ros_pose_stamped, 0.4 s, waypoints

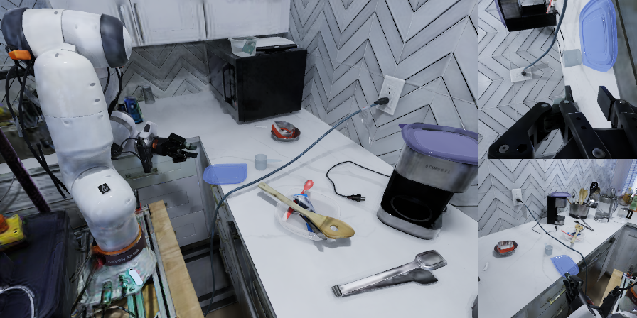R 295 218 65, 80 -58 -12, -1 19 -98, 35. Camera 125 -547 544, 35 75 -56, 89 -45 -4
pose: {position: {x: 0.2953, y: 0.2181, z: 0.0654}, orientation: {x: -0.291, y: 0.689, z: -0.568, w: 0.343}}
gripper: {position: 0.0351}

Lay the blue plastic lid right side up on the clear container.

pose: {position: {x: 0.2751, y: 0.1846, z: 0.0254}, orientation: {x: -0.337, y: 0.635, z: -0.602, w: 0.347}}
gripper: {position: 0.0347}
